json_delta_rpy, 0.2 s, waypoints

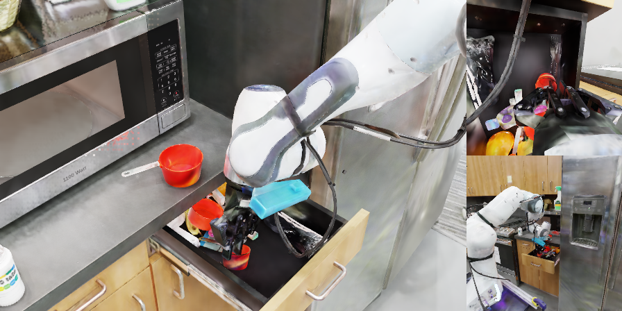R 622 153 -79, -9 29 -95, -5 95 29, 26. Camera 101 603 720, 59 -51 -63, -66 -75 0

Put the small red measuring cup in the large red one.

{"arm": {"position": {"x": 7.5, "y": 3.9, "z": -10.1}, "rotation": {"roll": -0.4, "pitch": -1.2, "yaw": 0.1}, "grip": 0.29}}
